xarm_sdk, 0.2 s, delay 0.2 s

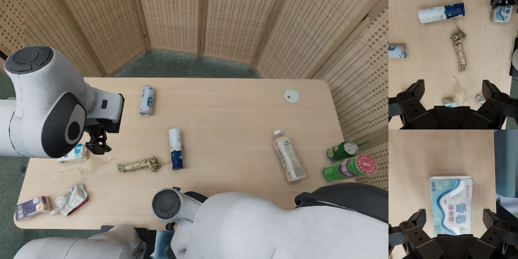R 139 64 42, -1 3 -100, -100 8 2, 85. L 328 249 317, -1 -1 -100, -100 -3 1, 85. Camera 127 -13 906, 36 2 -93, 6 -100 0
right.set_servo_cartesian([138.7, 63.7, 42.0, 179.0, 1.4, -94.8])
right.set_gripper_position(845)
left.set_servo_cartesian([327.7, 248.8, 316.6, 179.4, -0.6, -88.3])
left.set_gripper_position(850)

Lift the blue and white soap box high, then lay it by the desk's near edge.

right.set_servo_cartesian([142.1, 54.4, 103.5, 180.0, -0.1, -93.8])
right.set_gripper_position(849)
